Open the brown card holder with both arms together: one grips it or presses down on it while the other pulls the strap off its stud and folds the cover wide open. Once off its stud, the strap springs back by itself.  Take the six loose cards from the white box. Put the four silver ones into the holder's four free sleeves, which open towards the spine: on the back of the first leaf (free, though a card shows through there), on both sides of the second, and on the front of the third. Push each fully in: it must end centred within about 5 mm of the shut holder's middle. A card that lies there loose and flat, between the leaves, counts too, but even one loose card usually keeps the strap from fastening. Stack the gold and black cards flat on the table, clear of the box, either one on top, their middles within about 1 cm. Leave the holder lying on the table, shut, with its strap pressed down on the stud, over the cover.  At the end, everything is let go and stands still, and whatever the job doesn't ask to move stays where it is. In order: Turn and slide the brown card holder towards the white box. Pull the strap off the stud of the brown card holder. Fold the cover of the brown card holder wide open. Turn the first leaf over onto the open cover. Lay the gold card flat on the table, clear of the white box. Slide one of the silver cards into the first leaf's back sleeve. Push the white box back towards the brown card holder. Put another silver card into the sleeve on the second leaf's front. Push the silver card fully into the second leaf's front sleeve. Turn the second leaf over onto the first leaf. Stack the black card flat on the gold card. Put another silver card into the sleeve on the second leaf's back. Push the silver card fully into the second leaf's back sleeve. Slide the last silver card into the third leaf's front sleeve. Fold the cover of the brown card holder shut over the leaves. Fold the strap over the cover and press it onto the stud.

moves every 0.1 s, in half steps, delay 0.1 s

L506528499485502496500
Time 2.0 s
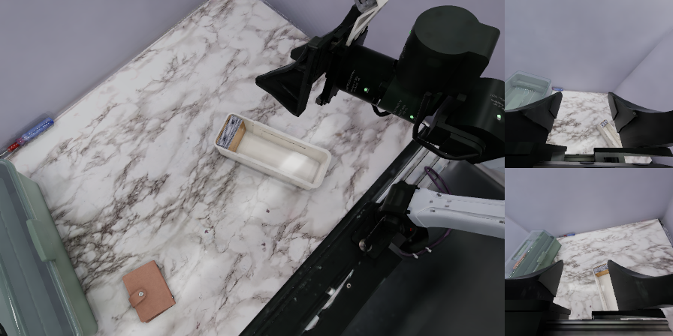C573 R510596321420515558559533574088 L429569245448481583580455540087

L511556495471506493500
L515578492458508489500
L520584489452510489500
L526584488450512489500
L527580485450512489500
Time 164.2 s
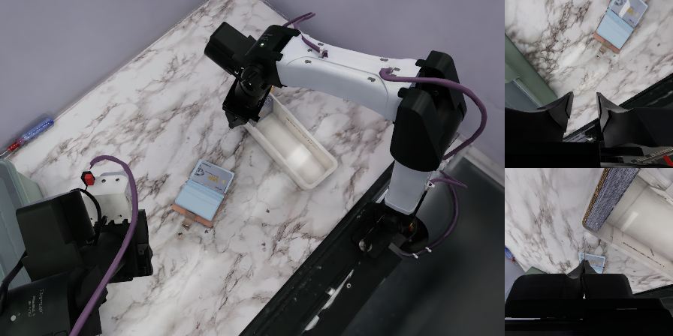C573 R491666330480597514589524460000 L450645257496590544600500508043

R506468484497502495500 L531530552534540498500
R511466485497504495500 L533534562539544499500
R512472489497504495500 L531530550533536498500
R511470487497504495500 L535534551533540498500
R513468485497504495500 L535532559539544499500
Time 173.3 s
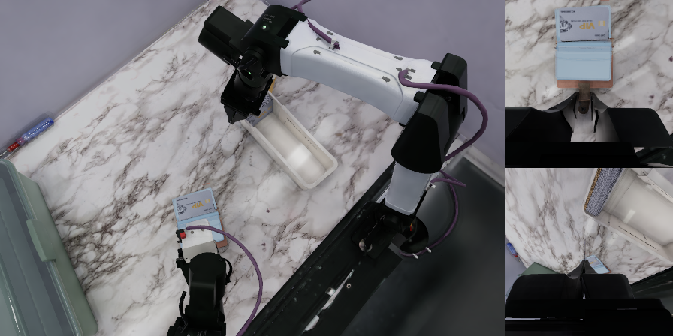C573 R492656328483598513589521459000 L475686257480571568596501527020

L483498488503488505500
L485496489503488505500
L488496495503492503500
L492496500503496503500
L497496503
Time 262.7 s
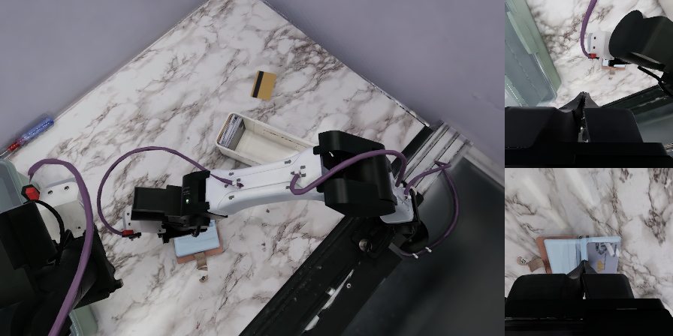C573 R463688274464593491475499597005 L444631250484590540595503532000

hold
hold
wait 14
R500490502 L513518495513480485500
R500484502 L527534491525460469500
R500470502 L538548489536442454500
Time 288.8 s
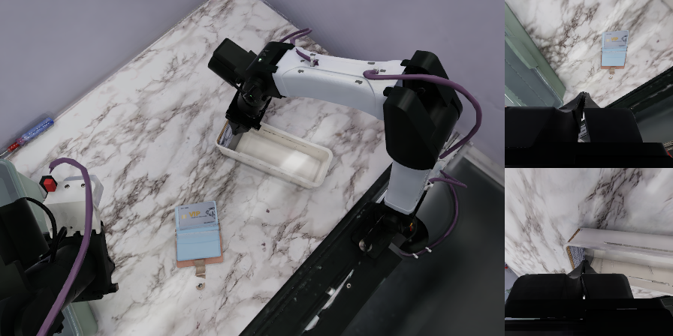C573 R493676330482597515588523459000 L445631251493590543599503511000

R537506483
R542508479495500495500
R546508479494498493500
R544508479494498491500
R545508481496498491500
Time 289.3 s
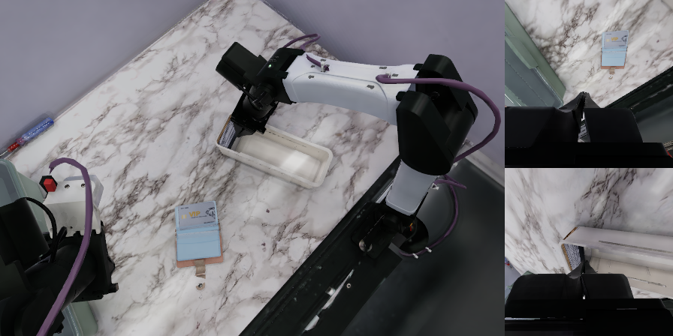C573 R495676329479596516588526460000 L445631251493590543599503511000

R537506485496498491500
R534504486496500491500
R523492492496500493500
R517480496496500493500
R512468499497500495500
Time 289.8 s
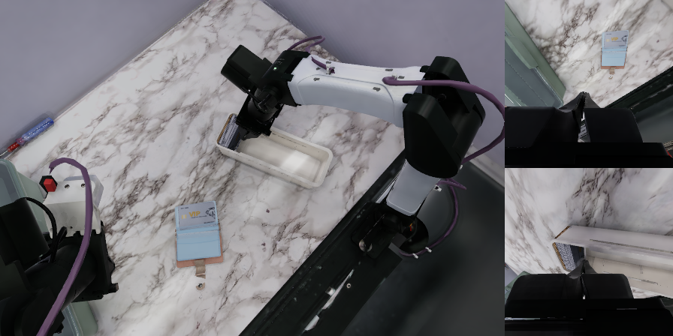C573 R498677327481597514589523460000 L445631251493590543599503511000

R503454503
R496456509516504496522
R496464509531510492522
R506478507544514485520
R506476507552518485500
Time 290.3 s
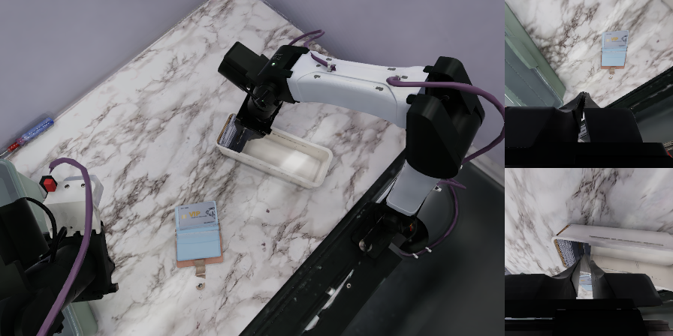C573 R499674326487597520590520461022 L445631251493590543599503511000

R508472515559522488500
R509466527564526491500
R510466533566528492500
R510464533566528492500
R510464533553524497500
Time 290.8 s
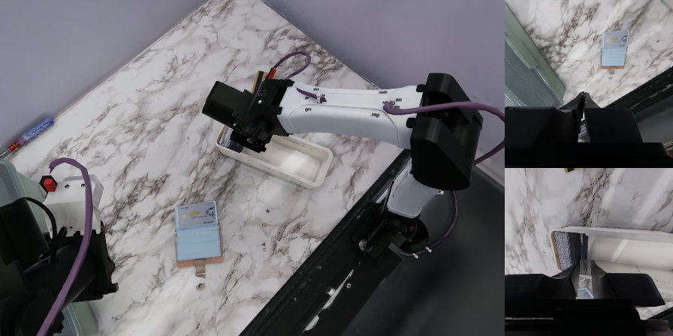C573 R499674324499588547590521462022 L445631251493590543599503511000

R508464533537520501500
R510470533526516504500
R511472528519514504500
R510474522515510503500
R509476520513508503500
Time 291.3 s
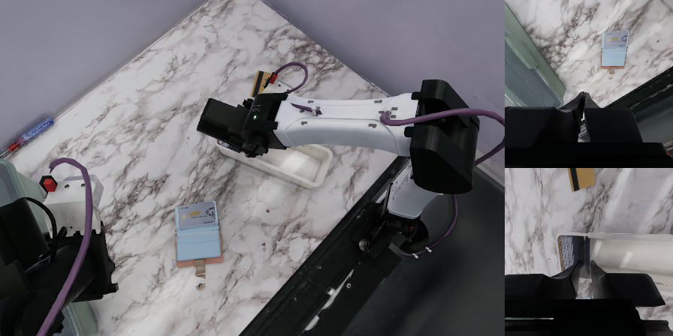C573 R499672326502582557588525461022 L445631251493590543599503511000

R508478517511506503500
R505480511509504502500
R504484507505504503500
R501492504
hold
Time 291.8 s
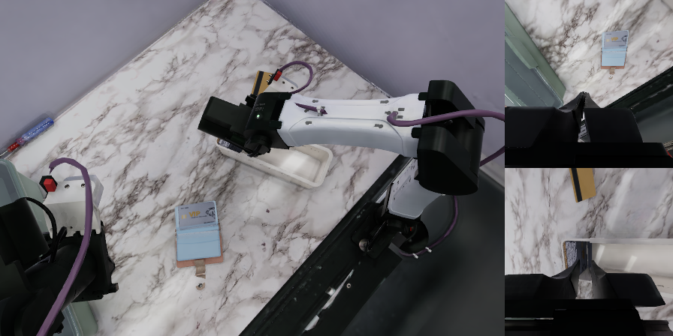C573 R500669328502579562586529459022 L445631251493590543599503511000

hold
hold
hold
hold
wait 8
R499504496
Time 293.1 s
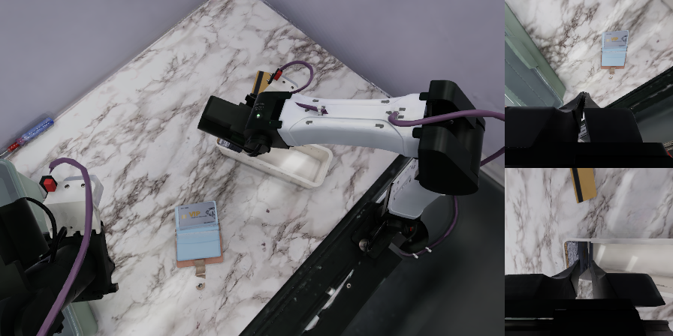C573 R499669328502579562586530459022 L445631251493590543599503511000

R500504498
R509512494498498499507
R516520490498498499507
R518522488497498497506
R518528488
R511524493
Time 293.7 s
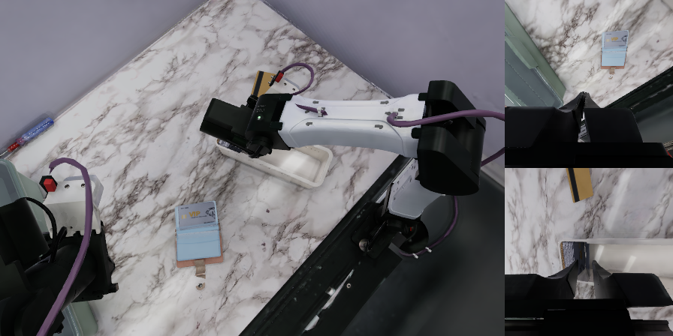C573 R501671327504579561587528459029 L445631251493590543599503511000

R507526496
R505524497
R503524497
R501526496
R501530496
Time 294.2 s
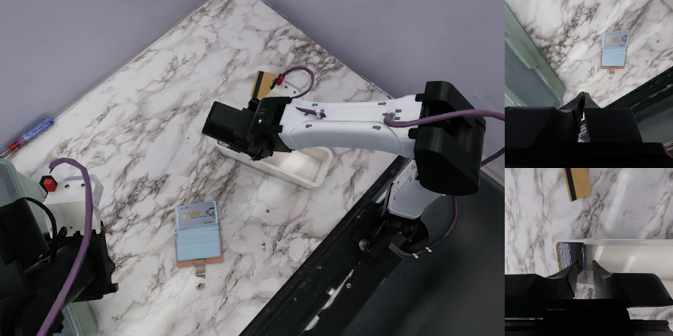C573 R502673327503579561587528459029 L445631251493590543599503511000

R503528495
R503524497
R505524497
R507524496
R507524494
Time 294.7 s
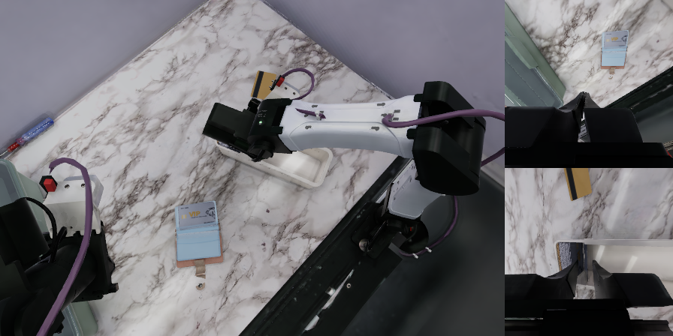C573 R501674327502579562586529459029 L445631251493590543599503511000

R507524494
R507520494
R501512498
R500508500
R500506500
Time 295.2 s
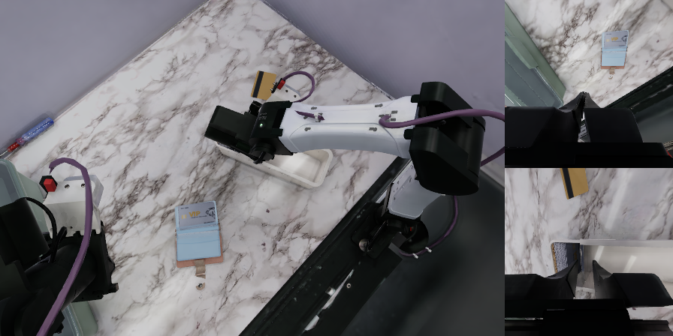C573 R502676327503579561587528459029 L445631251493590543599503511000

hold
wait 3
R497502503
R491502504
R487502505500500500493
R481498507502498501493
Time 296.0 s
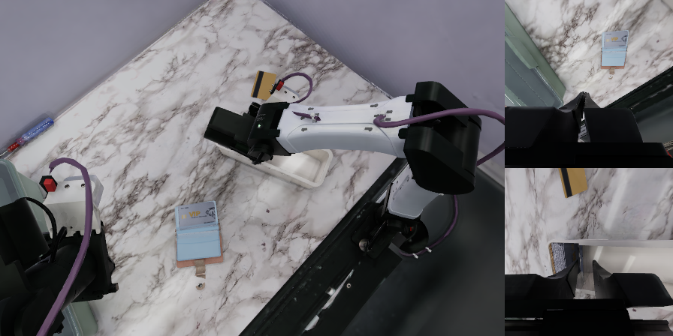C573 R502678327504580560587527459028 L445631251493590543599503511000

R476490510503498503488
R472484513503498505493
R474482512503500505495
R480482509
R483482506503500505484
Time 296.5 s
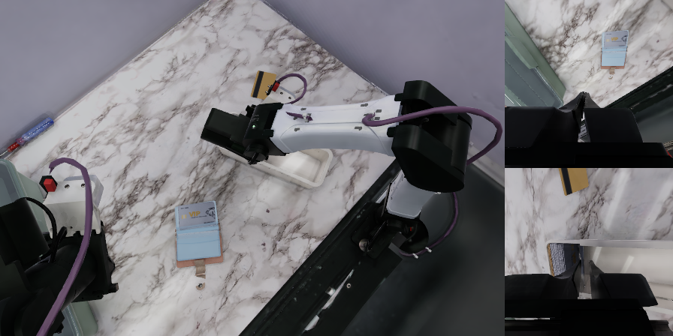C573 R501679327505580560588526459017 L445631251493590543599503511000

R485482508503500505484
R485482508503500505491
R499490502
R498490500
R496490501
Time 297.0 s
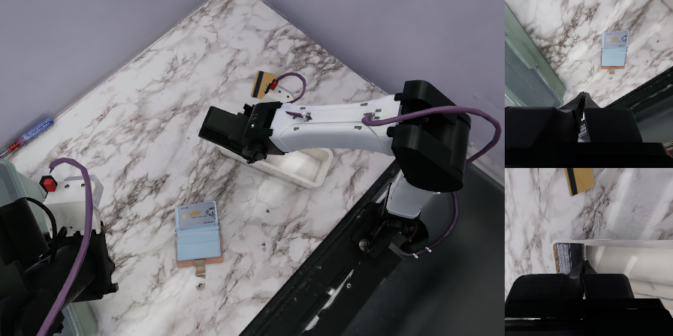C573 R499678328503579561587528459001 L445631251493590543599503511000

R494490501
R497492503
R499496502
hold
hold
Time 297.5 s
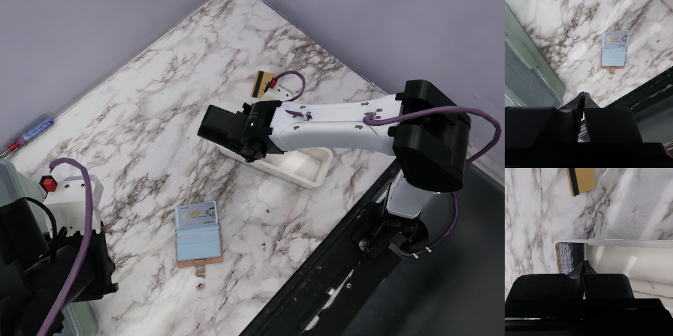C573 R498677328503579561587528460001 L445631251493590543599503511000

R500484500
R500470500
R504436499
R505408497
R510380498
R514364497
R518392498
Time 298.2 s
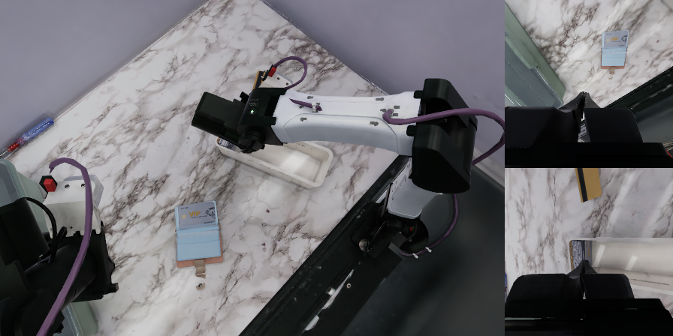C573 R497665329501579562587530460001 L445631251493590543599503511000

R524430498
R545480541503496512500
R558504587512490532500
R564510629519484555500
R545494652528480573500
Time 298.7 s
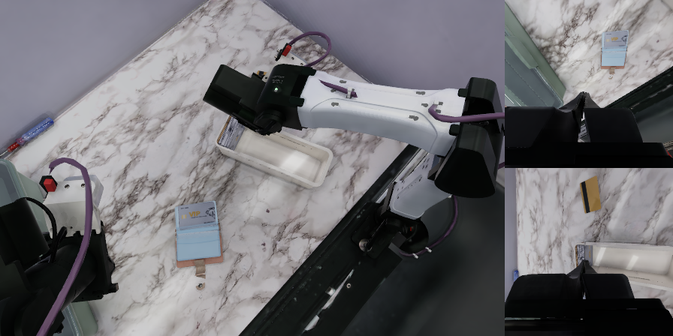C573 R505658335498579561585533460001 L445631251493590543599503511000

R509482656537472584500
R488482653542464587500
R480504639542464580500
R474516624543464574500
R458554582536468555500
